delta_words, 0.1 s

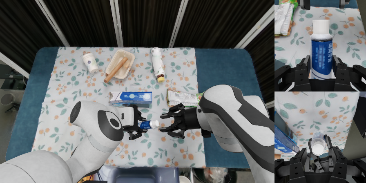R 100 643 113, -75 66 -1, -17 -20 -97, 46. L 19 706 114, 65 76 0, 2 -1 -100, 36. Camera 847, -1 93 36, 100 1 0

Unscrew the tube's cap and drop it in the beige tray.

R left 9 down 14 away 2 tipaway 0 open 1 L close 36
